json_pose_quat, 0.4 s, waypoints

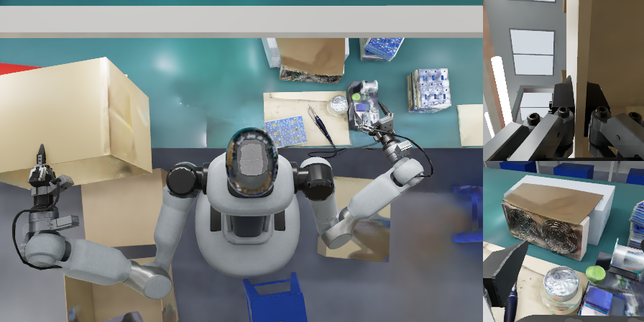R 296 -449 224, 89 37 -26, 39 -92 0, 98. L 75 598 549, 99 14 -8, -7 -8 -99, 5. Camera -121 24 1600, 15 0 -99, 0 -100 0
{"right": {"position": [0.296, -0.449, 0.224], "rotation": [0.120, -0.777, -0.158, -0.597], "gripper": 0.098}, "left": {"position": [0.075, 0.598, 0.549], "rotation": [0.497, -0.570, 0.462, -0.462], "gripper": 0.005}}

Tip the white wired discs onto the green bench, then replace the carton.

{"left": {"position": [0.129, 0.559, 0.547], "rotation": [0.489, -0.508, 0.477, -0.524], "gripper": 0.000}}
